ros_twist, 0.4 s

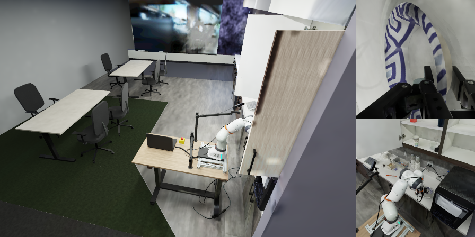R 602 -17 36, 65 -30 -70, -64 30 -71, 25. Camera -116 -1711 1646, -20 82 -54, 97 24 0

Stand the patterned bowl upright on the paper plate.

twist: {linear: {x: -0.001, y: 0.000, z: 0.000}, angular: {x: 0.00, y: 0.00, z: 0.00}}
gripper: {position: 0.025}
